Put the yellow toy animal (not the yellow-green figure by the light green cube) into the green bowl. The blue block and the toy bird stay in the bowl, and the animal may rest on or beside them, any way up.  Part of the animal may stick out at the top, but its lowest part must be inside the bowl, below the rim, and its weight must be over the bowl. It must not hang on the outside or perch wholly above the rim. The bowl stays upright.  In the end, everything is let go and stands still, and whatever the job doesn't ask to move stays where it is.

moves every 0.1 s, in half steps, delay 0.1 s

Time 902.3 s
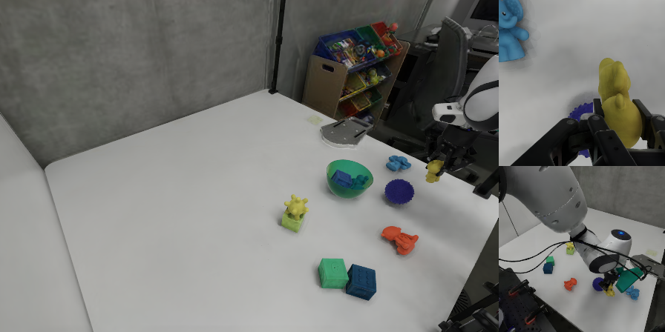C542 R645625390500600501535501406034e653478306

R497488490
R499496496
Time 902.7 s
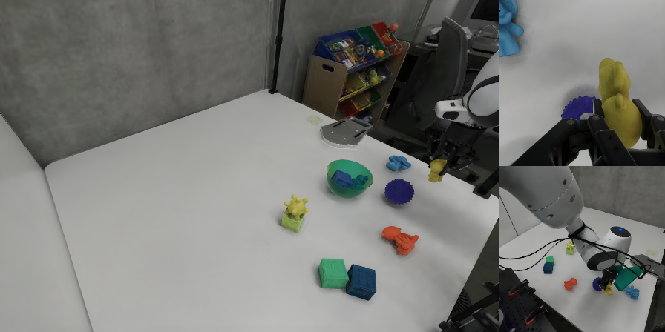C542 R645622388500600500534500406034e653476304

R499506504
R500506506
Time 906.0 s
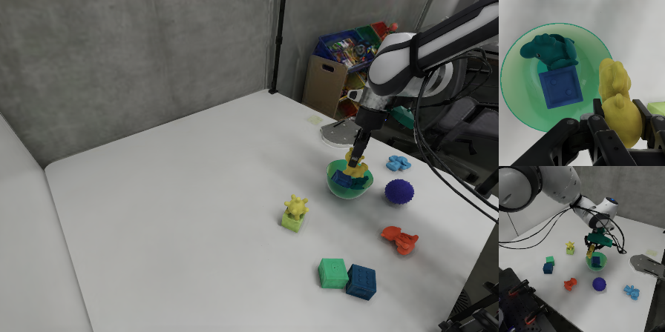C542 R578618390488597479455476414034e630490313

R508498498
R508498498
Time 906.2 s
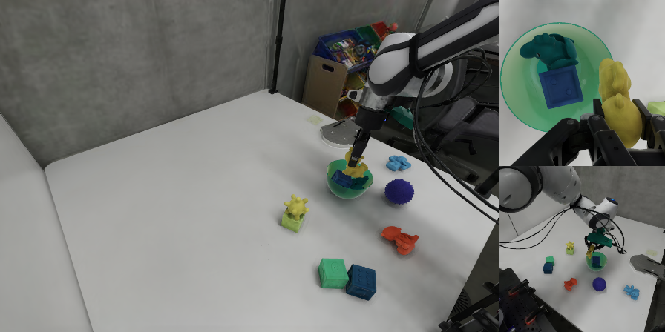C542 R578618390488597479455476414034e630490313

R508498498
R506500498
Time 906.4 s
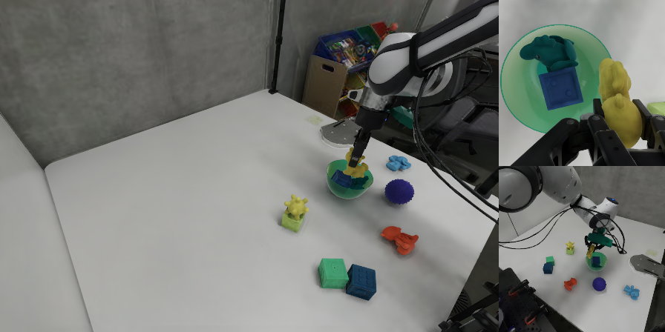C542 R579618390488597478455475414034e630490313

hold
hold
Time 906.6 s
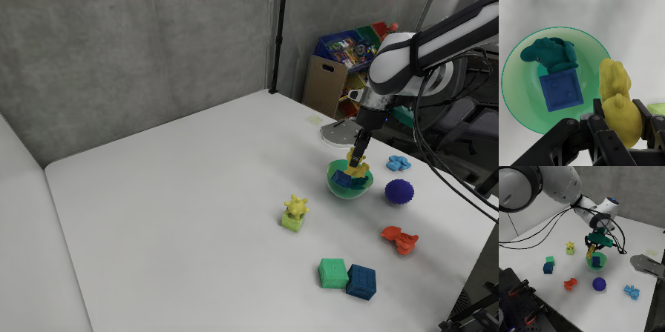C542 R579618390489597478454475415034e630490313

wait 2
R503514510
R506528521
R506546521
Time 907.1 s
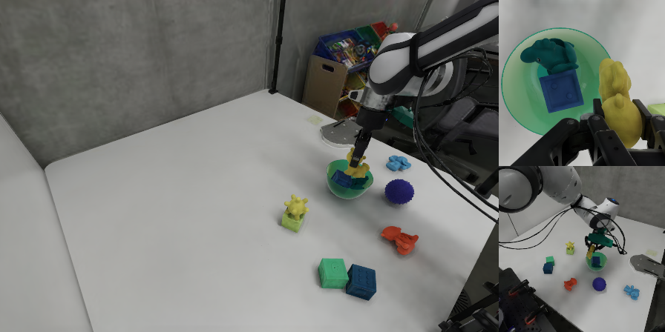C542 R579618390489597478454475415034e630491313

R503554518
R502554512
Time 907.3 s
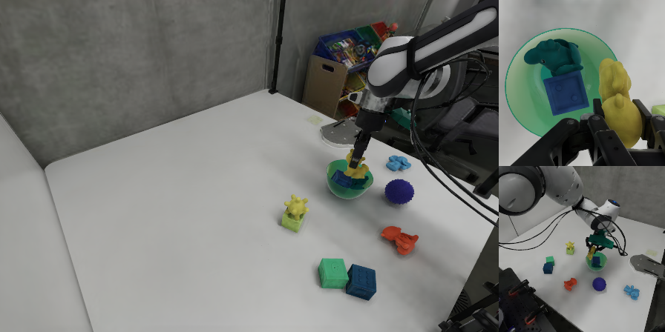C542 R580622391489597477453474415034e630493315

R499546511
R498538513
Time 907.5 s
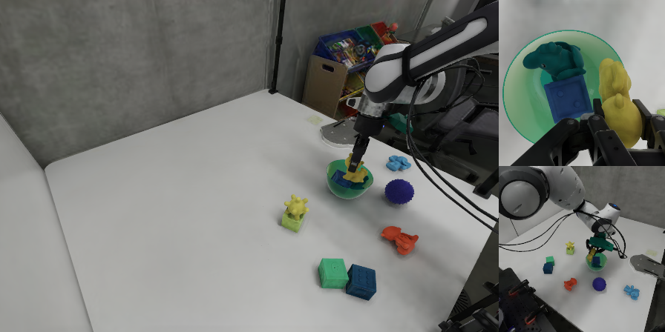C542 R580626391489596475453473416034e629495316

R498530515505496503490
R498526515507496502490
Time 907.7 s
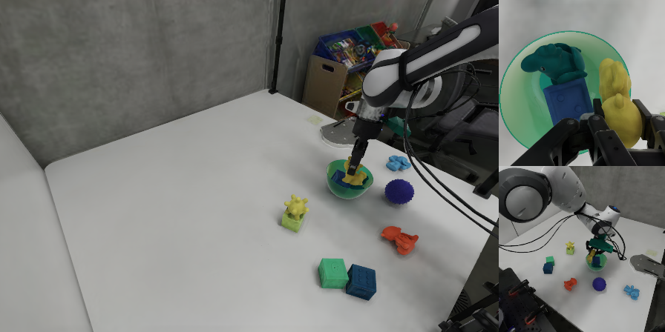C542 R580628391489596475453472416034e629497317

R498518515507496502490
R498518513507496502490
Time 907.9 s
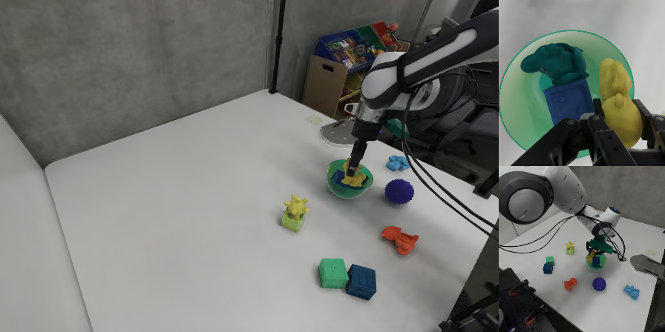C542 R580629391489596475453472416034e629498318

R500520513507496502490
R500520513507496502490
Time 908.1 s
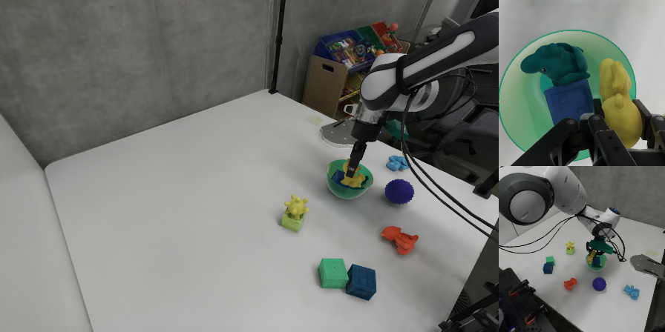C542 R580630391489596475453472416034e629499318

R500518513507496502540
R500514513507496502540
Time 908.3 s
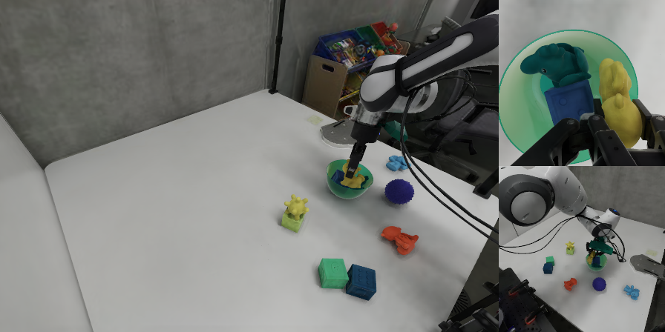C542 R580631391489596474453472417034e629499318

R500510513507496502540
R500508513507496502540
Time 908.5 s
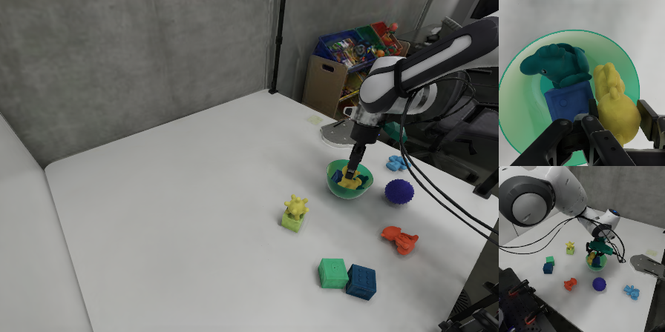C542 R580631391488596474453472417053e629500318

R500506513507496502535
R500506508506496500525
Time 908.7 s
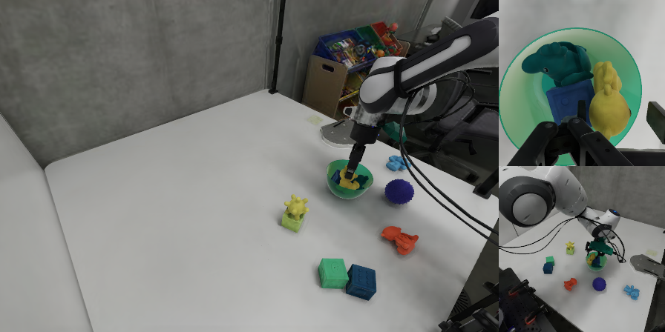C542 R580632392488596476453473416072e629500319

R501504504504498501515
R502504501502498499506
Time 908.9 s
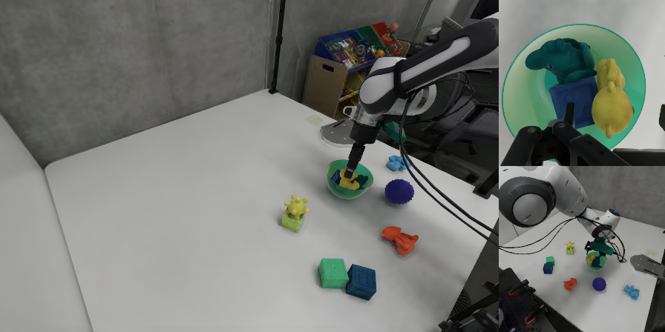C542 R580632393488597477454474415088e629500319

R503502497
R503500497
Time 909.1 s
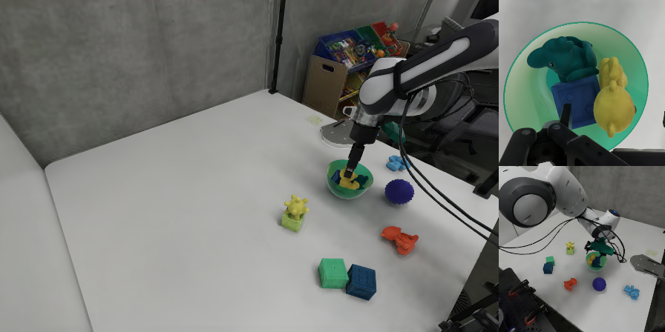C542 R580632393488597477454474415088e629500319

R503500497
R503500497
R503498497
hold
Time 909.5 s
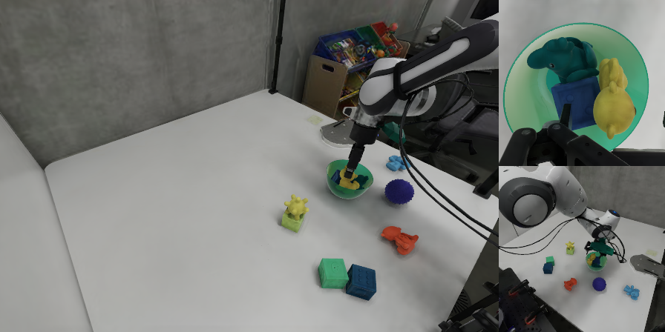C542 R580633393488597477454474415088e629500319

hold
hold
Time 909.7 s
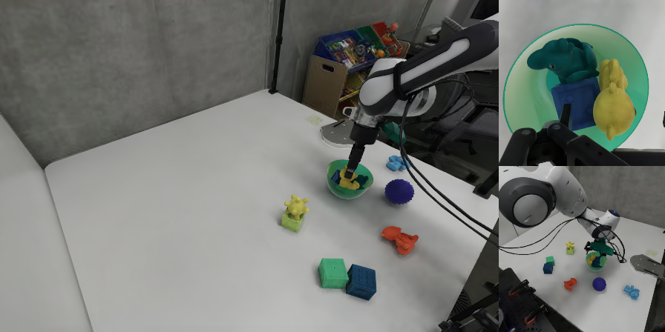C542 R580633393488597477455474415088e629500319

hold
R499480498
R499462498
R499430498
R501402496
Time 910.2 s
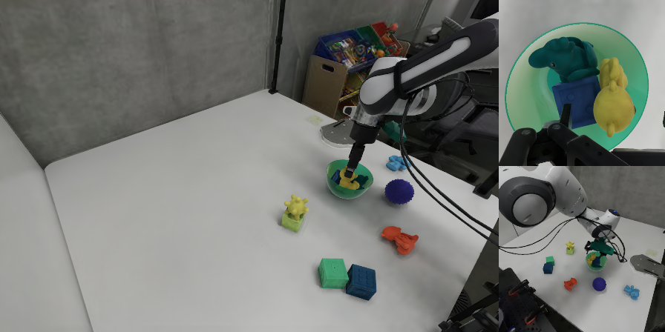C542 R580630394488597478455475414088e629499318

R503392489
R503392482
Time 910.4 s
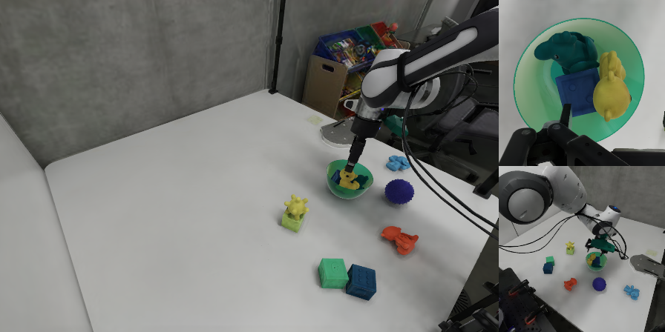C542 R579624395488597480455476414088e629496316

R504412478493502498500
R504430478493502498500
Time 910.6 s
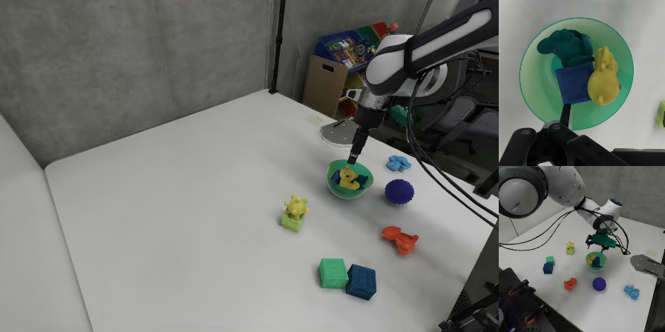C542 R579616395488597480455477413088e630492314

R504458478494502500500
R502476479494504500500
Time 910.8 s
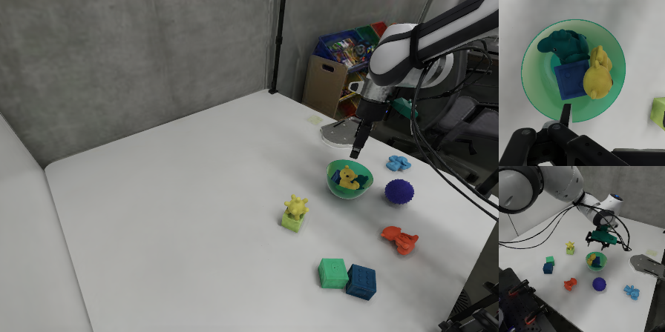C542 R580613395489597480456477413088e630490313

R503488480492504500500
R501492483492504500500
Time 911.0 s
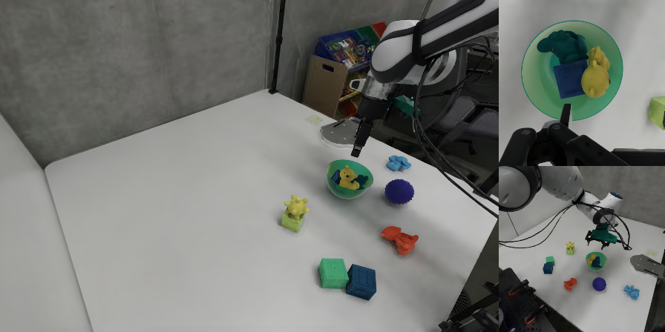C542 R580612394489597480455477413088e630489312

R502490485494504500500
R500488485494504500500
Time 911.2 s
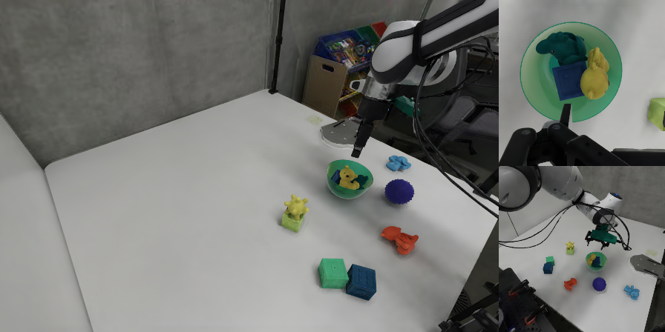C542 R580612394489597480455477414088e630489312

R498488488494502502500
R497490490
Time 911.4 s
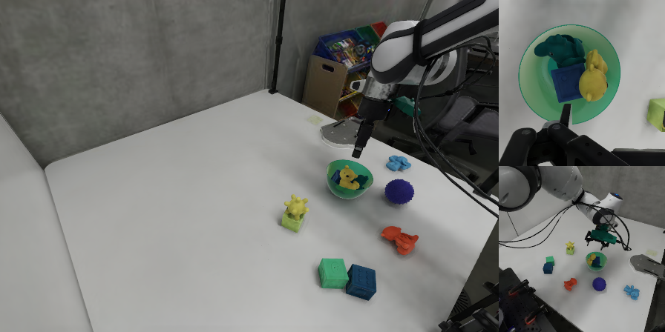C542 R580612393489597478455476414088e630489312

R496492495
R497496497
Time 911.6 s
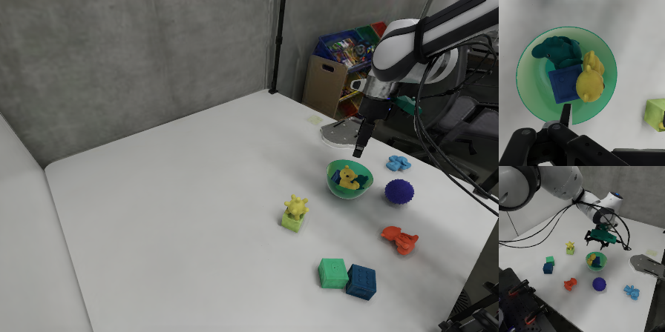C542 R580611393489597478455475415088e631488312

hold
hold
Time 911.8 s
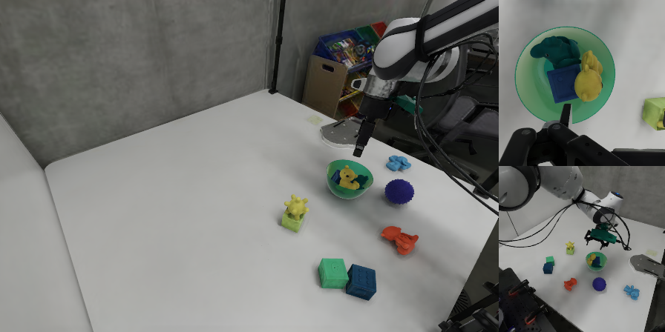C542 R580611392488597477454474415088e631488312

hold
hold
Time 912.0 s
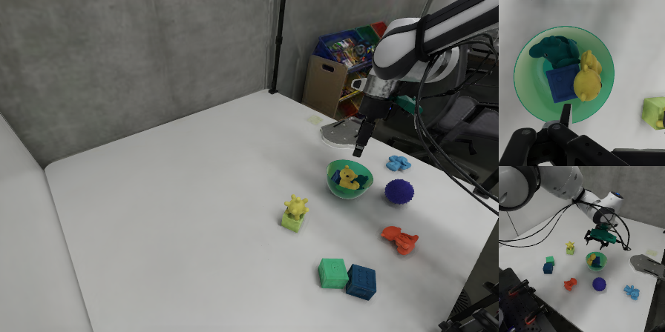C542 R580611392488597477454474415088e631488312

hold
hold
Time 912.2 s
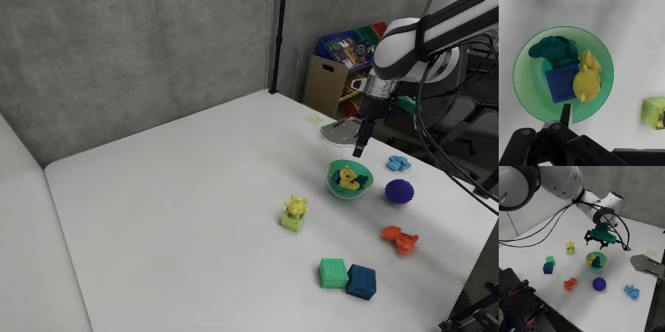C542 R580611392488597477454474415088e631488312

hold
hold
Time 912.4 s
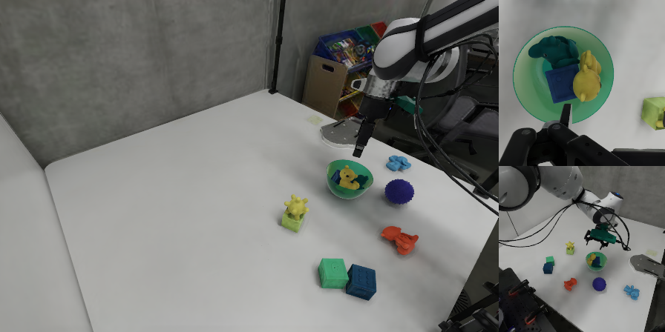C542 R580611392488597477454474415088e631488312

hold
hold
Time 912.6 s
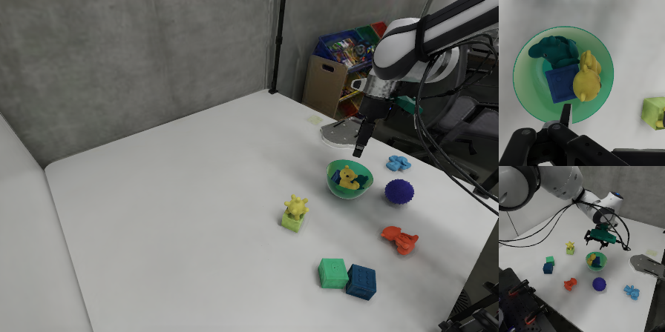C542 R580611392488597477454474415088e631488312

hold
hold
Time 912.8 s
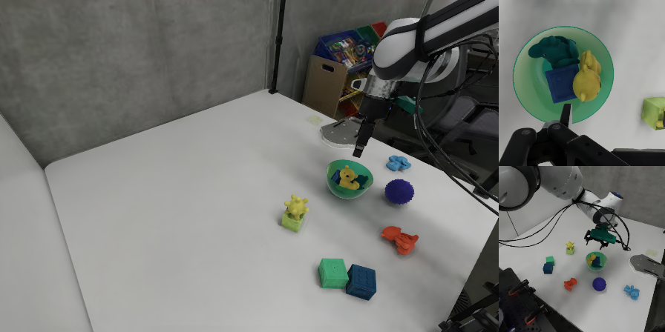C542 R580611392488597477454474415088e631488312

hold
hold
